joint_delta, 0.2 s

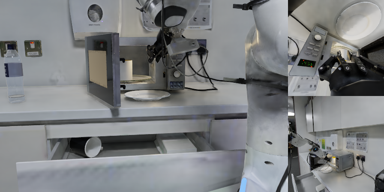R joints 57 9 -58 -127 82 171 -91, 662 -59 157, 72 5 -69, -21 97 -14, 33. Camera -352 425 214, 90 -39 -18, -40 -92 -1

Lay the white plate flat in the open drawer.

R514376492397142553742499
